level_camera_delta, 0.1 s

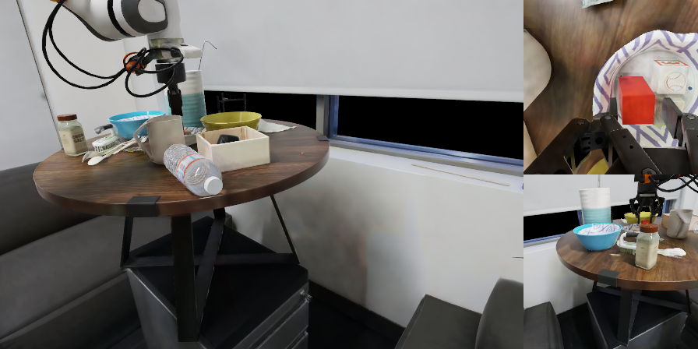R -238 163 816, 1 100 1, -27 0 96, 47. Camera 221, -2 37 93, 100 4 0

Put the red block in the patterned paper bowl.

R500500498499500500499
